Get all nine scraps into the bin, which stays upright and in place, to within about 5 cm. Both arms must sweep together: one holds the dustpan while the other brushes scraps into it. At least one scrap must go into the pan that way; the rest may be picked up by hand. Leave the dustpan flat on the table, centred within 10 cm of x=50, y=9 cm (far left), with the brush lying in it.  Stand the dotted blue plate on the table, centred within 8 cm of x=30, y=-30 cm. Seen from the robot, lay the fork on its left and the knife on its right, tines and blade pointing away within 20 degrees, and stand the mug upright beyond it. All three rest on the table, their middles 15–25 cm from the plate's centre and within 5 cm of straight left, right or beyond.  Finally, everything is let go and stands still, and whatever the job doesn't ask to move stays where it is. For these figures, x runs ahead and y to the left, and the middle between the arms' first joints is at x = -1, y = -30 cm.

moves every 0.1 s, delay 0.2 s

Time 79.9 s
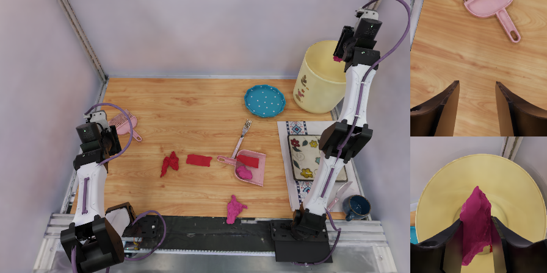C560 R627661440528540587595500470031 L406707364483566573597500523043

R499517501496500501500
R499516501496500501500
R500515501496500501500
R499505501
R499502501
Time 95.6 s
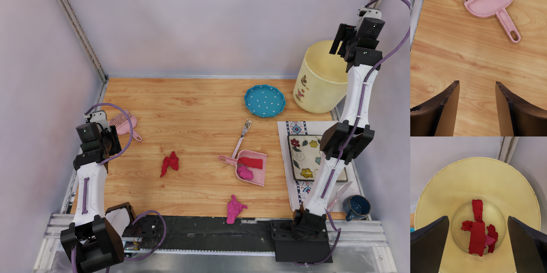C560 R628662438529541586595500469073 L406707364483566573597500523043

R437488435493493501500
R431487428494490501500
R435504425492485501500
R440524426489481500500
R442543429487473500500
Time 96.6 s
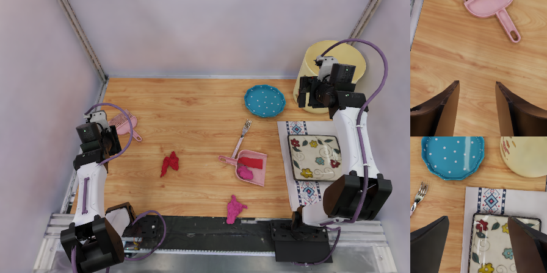C560 R587677389494565576600499509073 L406707364483566573597500523043

R435553423489447495505
R436555421488444494500
R438556419489442493500
R440556417489440492500
R443555416490438491500
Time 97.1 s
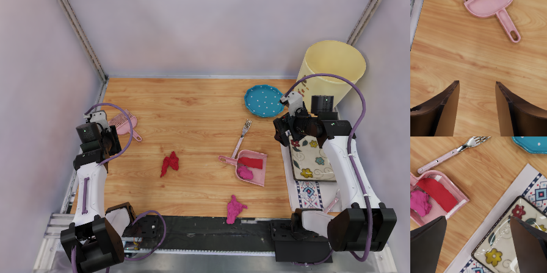C560 R563693364458572555577496564079 L406707364483566573597500523043

R447552417491438491500
R452550419493439490500
R457549420494440490500
R463546426495444490505
R468544432495447490505
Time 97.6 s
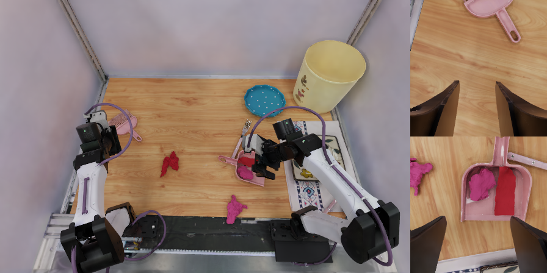C560 R540709338442580511511494599079 L406707364483566573597500523043

R476539443496455490505
R480535451497460491500
R487530461498469492500
R492526468499474493500
R500519479499484494500
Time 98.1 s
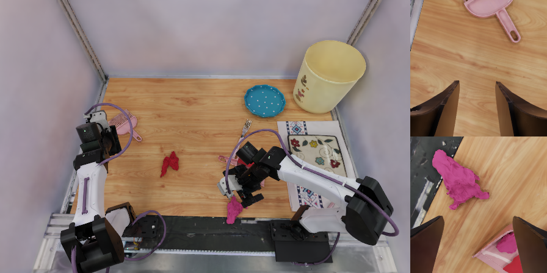C560 R525720318452585478453496588085 L406707364483566573597500523043

R506514487499491494500
R510511492498496494500
R511511492497498494500
R512511492497498494500
R512510492497498494500
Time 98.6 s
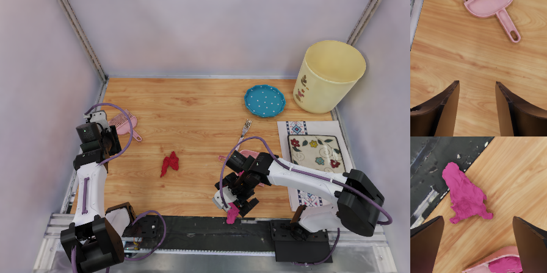C560 R520724312458586470436495577085 L406707364483566573597500523043

R512510492497499494500
R511508492497499494500
R508505493497500496500
R505502495498500497500
R503501497
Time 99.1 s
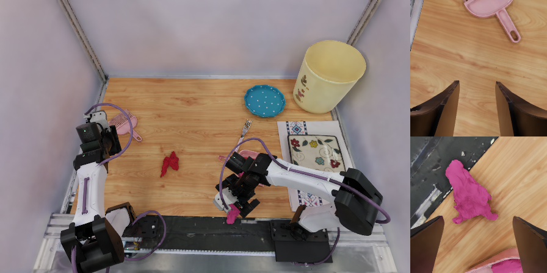C560 R522726311461587469435498576085 L406707364483566573597500523043

R502500499
hold
hold
hold
hold
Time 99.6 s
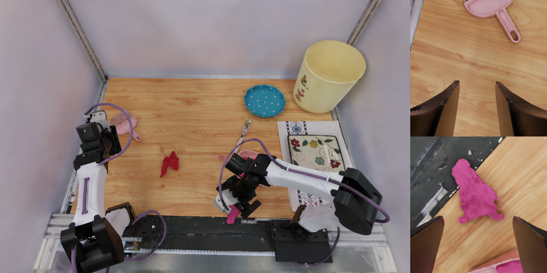C560 R523727310463587467435501576085 L406707364483566573597500523043

R497508497
R495518493
R493526490
R488528492
R485522499502502504500
R485517504503502505500
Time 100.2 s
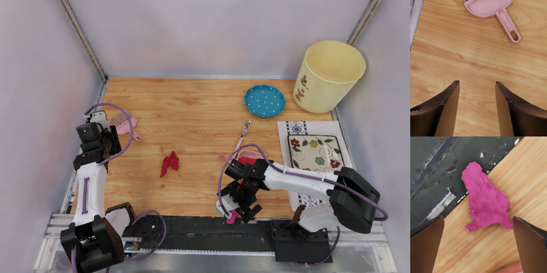C560 R525733306467588465433505574085 L406707364483566573597500523043

R488513505502502504500
R490511505502502504500
R489509505502501504500
R490508504502501504500
R491508504502501503495
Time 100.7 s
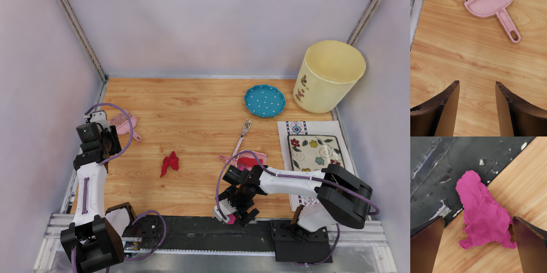C560 R523739305466588465434504575085 L406707364483566573597500523043

R493511503502501502495
R495510502501501501491
R496510501501500501491
R497509501501500501491
R497509502501500501491
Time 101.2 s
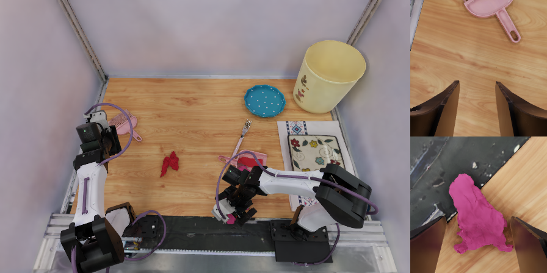C560 R522740306464587466435502576080 L406707364483566573597500523043

R498509502501500501491
R498508502502500501491
R498507502502499500491
R499507502502500500491
R500507501501499500491
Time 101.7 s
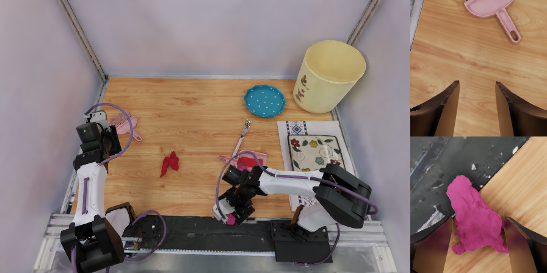C560 R522740306463587466435502576064 L406707364483566573597500523043

R501507500500499499491
R502507499500499499491
R502507499500499499491
R502507499500500499495
R502507499500500499495
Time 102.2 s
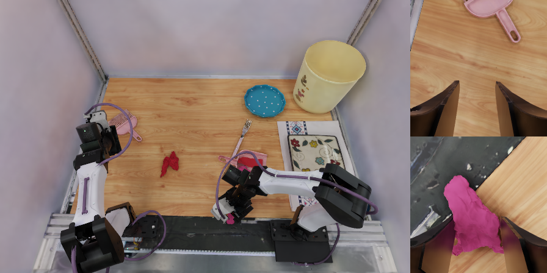C560 R521740307462587468435500576054 L406707364483566573597500523043

R502507499500500499495
R502507498500500499506
R502507499
R502507499
R502507499
R502507498
R502507498
R502506499
R502507499
R502506499
R502507499
R502507498
R502507498
R503491498
R504476498
R510453505499506500500
R512431513500512502500
R518424533500528506500
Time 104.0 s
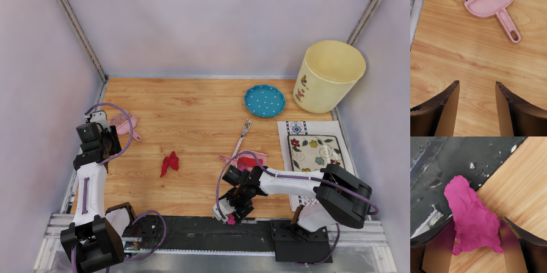C560 R522739306464587467435502576054 L406707364483566573597500523043

R530431546499542507500
R542443552495552506500
R544449551493555507500
R540446553495555510500
R537443555498554512500
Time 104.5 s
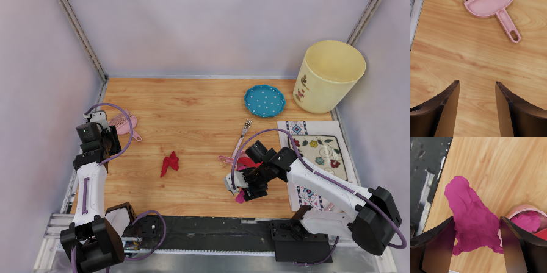C560 R531719319450585485465496594054 L406707364483566573597500523043

R537440557501554513500
R538438560503554514500
R540437563505554514500
R543436567507554513500
R545436571508553511500
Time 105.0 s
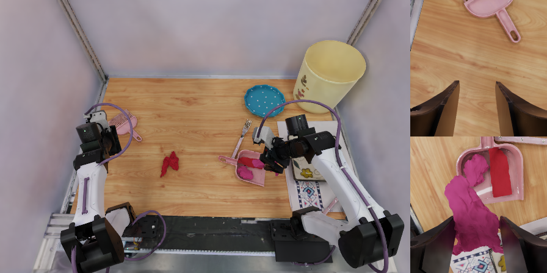C560 R549702341445581523536498593054 L406707364483566573597500523043

R548435576511553509500
R551432579514551507500
R553430579516550506500
R556429579517548504500
R558428578518547503500
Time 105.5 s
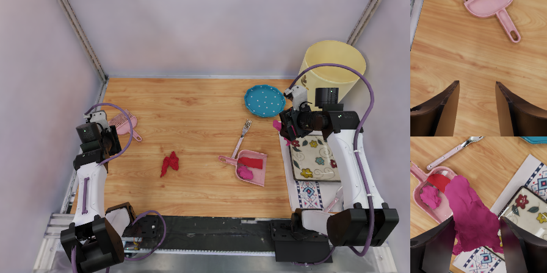C560 R568682367466574558587501550054 L406707364483566573597500523043

R559430577518544502500
R560433574519542501500
R564444574519537500500
R568454573518533499500
R572471573518526499500
